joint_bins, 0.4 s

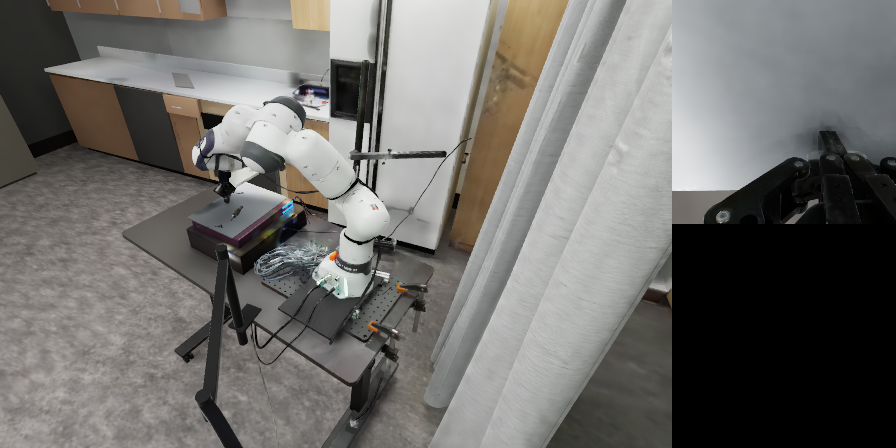R joints 57 -38 120 -117 54 138 -40, -4 639 154, -5 23 -97, -100 -8 3, 0. Camera -800 -475 956, 67 47 -58, 57 -82 0

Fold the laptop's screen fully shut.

125 172 114 113 145 104 103 0
